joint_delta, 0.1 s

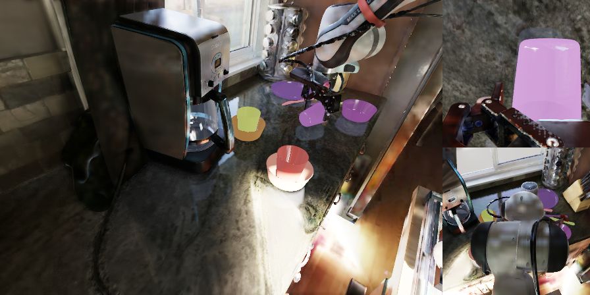R joints -15 13 -11 -128 -2 141 88, 478 -250 37, -5 -6 -100, 92 -38 -2, 88. Camera 263 537 442, 51 -61 -61, -75 -66 2

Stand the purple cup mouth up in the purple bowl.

R415511540520693474299501
